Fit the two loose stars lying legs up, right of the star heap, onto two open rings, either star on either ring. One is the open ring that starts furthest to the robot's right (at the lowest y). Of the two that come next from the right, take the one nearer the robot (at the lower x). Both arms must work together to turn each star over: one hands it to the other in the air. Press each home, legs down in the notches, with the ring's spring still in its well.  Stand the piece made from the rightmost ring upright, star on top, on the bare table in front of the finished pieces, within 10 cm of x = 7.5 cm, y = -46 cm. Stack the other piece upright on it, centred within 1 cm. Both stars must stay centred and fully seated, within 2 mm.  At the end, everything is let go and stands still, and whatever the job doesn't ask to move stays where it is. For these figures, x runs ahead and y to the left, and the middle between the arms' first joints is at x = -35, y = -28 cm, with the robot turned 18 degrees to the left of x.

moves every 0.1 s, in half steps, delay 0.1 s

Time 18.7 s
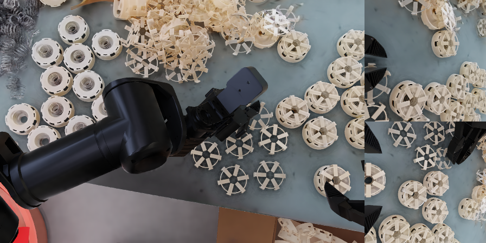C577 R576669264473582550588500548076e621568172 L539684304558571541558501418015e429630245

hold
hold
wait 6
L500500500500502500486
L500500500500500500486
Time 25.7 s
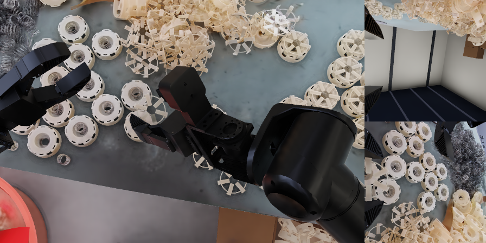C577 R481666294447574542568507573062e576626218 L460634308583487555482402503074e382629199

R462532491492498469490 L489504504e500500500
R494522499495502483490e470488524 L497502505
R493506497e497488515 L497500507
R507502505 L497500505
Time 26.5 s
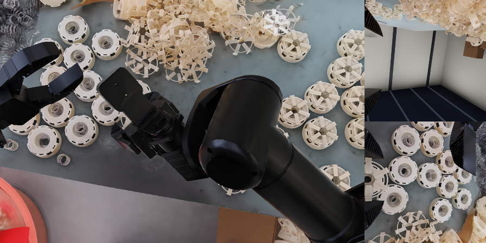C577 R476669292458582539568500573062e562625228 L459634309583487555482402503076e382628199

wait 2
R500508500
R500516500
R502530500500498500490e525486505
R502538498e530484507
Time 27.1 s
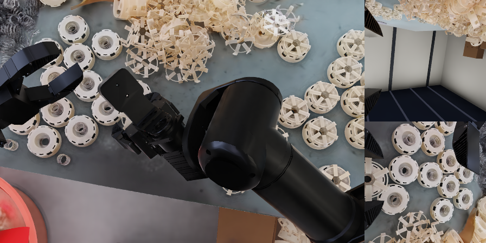C577 R476673292457582539568501574062e564624228 L459634309583487555483402503076e382628199

R506538499
R500534498
R498526498
R502522498
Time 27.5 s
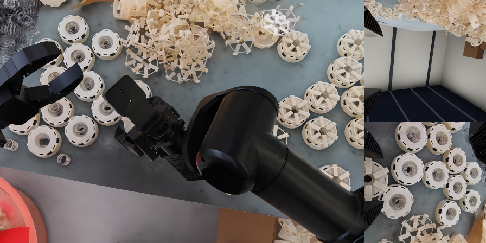C577 R476679293458582539567500574062e567623228 L459634309583487555483402503076e382628199

R499518496e511494502
R500518498e511492504
R502514500
R504512499
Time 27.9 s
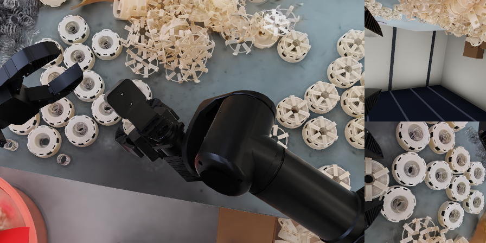C577 R476681292457582539567500574062e568622228 L459634309583487555483402503076e382628199

R504510497
R500506498
R500506498
R502504498
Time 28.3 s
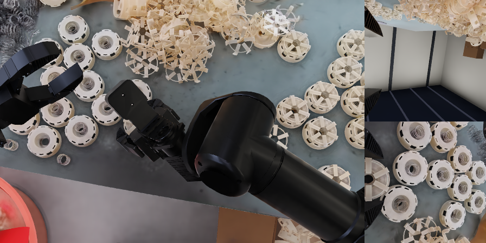C577 R476682293457582539567500574062e568622228 L459634309583487555483402503076e382628199

R502496498
R502488498
R500466498
R496448501
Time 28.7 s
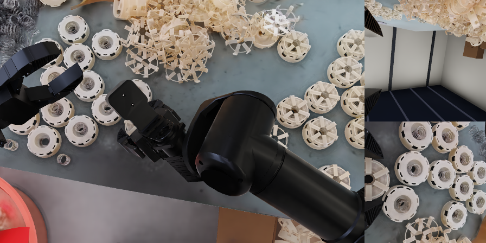C577 R477680292459583538568500574062e568621229 L459634309583487555483402503076e382628199

R495444505e507478517
R495452505e509476517
R501470506
R498482502
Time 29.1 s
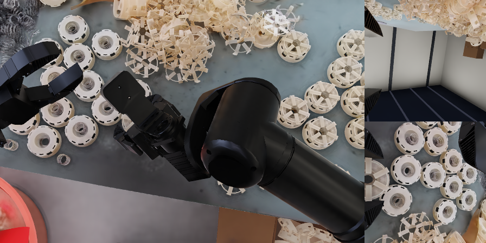C577 R476672292458582538568500574062e569619231 L459634309583487555483402503076e382628199

R498490500
R496492501
R496494501
R496494501
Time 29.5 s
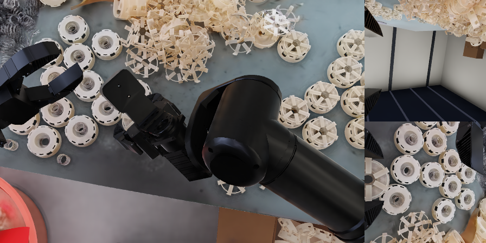C577 R476671292458582538568500574062e569618231 L459634309583487555483402503076e382628199

R496494501
R496494501
R498496500
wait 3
R517496495
R537494489500502500490
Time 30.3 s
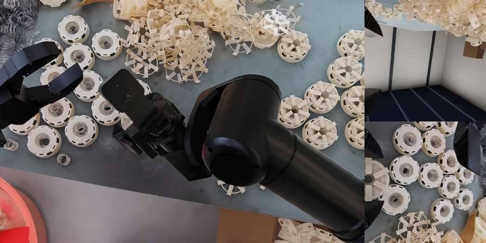C577 R477670292457582538567500574062e571618230 L459634309583487555483402503076e382628199

R580490481500508500490
R606488468500512500490
R628486466500514500490
R627484460500512502490
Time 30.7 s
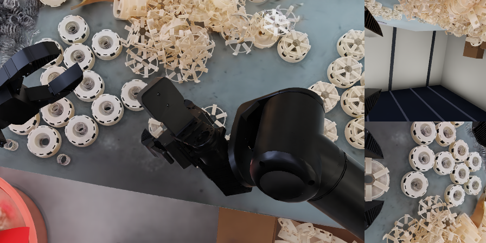C577 R496667287460582541572500569062e585617221 L459634309583487555483402503076e382628199

R631486461502512500490
R629490460500512500490
R631494460500514500490
R633496461500514500490
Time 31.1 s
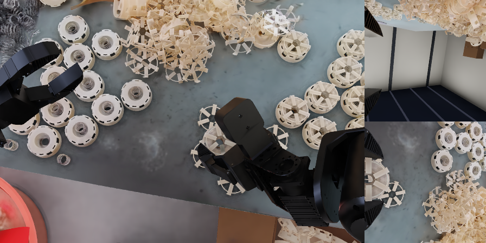C577 R523665279464582545578500562062e604609203 L459634309583487555483402503076e382628199

R631500460500512500490
R633500461500514498490
R635506459500514498490e548404396
R635510459500514498490e537388404
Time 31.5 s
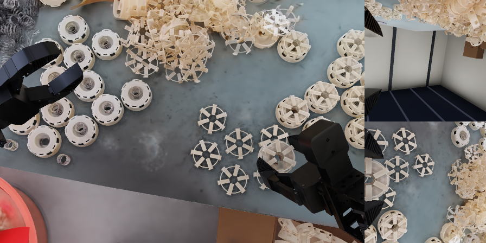C577 R550664272468581549584500555062e617592183 L459634309583487555483402503076e382628199

R626518456498512498490
R621522459498512498490
R590536469498510498490
R558548475496506499490
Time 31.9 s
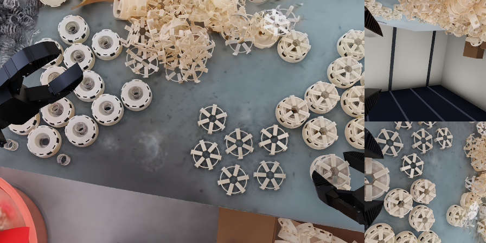C577 R573667266473581552588499548063e621574171 L459634309583487555483402503076e382628199

R521542484
R511532494
R502520498
R502514498
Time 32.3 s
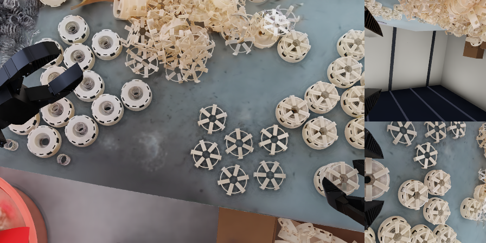C577 R575673264473582551588501547063e621574171 L459634309583487555483402503076e382628199

R504508497
R502504498
R502504498
R502504498
R502504498
R502502498
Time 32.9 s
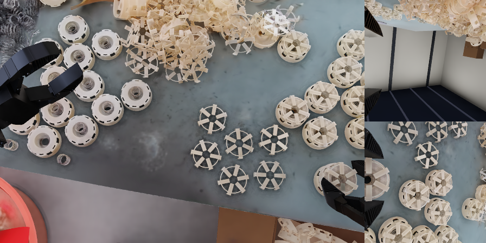C577 R575674264473582551588501547063e621575171 L459634309583487555483402503076e382628199

hold
hold
R500500500500500500514
R500500500500500500514
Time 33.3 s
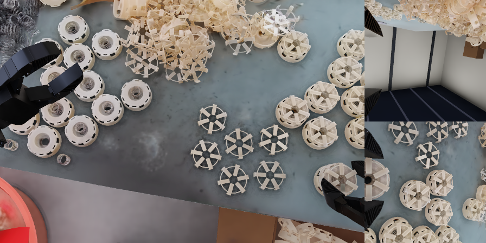C577 R575674264473582551588501547064e621574171 L459634309583487555483402503076e382628199

R500494500500500500512
R500486500500500500505
R500470500
R498454502
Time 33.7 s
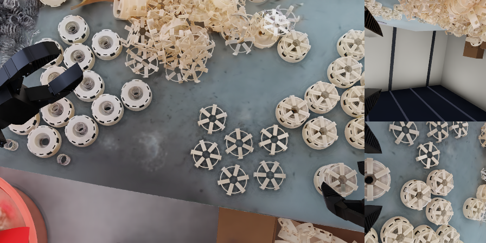C577 R576672264473582550588501547076e621572170 L459634309583487555483402503076e382628199

R499448504
R496448503
R496460503
R498472502
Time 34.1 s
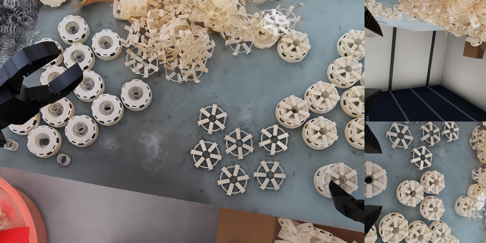C577 R576663264473582550588501547076e621566169 L459634309583487555483402503076e382628199

R498488500
R498494502
R496496501
R498496500
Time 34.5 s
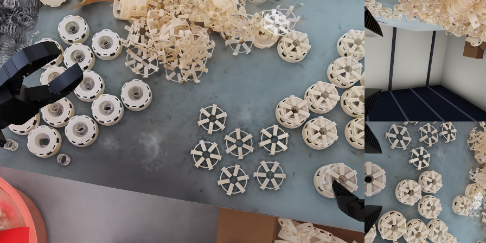C577 R576662264473582550588501547076e621564169 L459634309583487555483402503076e382628199

R498496502
R498498502
hold
hold
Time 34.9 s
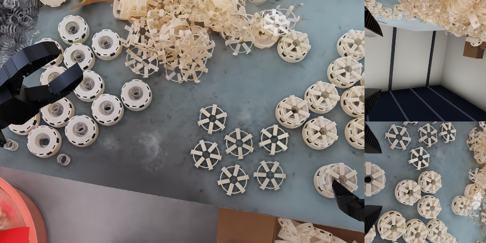C577 R576662264473582550588501547076e621564169 L459634309583487555483402503076e382628199

hold
hold
hold
hold
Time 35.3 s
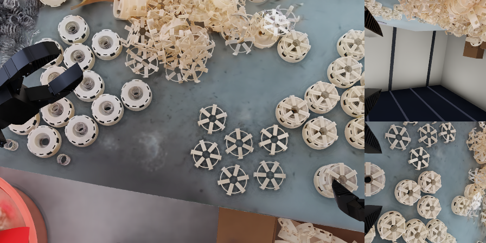C577 R576661264473582550588501547076e621564169 L459634309583487555483402503076e382628199

hold
hold
hold
hold
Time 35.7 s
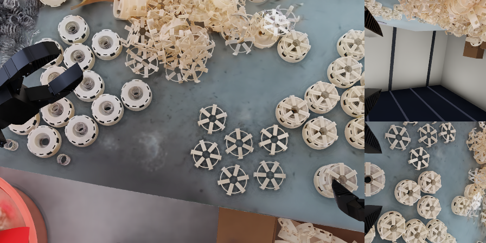C577 R576661264473582550588501547076e621564169 L459634309583487555483402503076e382628199

done
